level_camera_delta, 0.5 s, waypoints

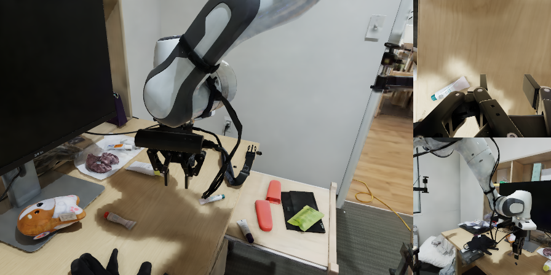R -52 432 579, 1 100 0, -99 1 16, 46. Camera 519, 2 46 89, 100 -5 0

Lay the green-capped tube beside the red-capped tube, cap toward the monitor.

R577503529501593501499
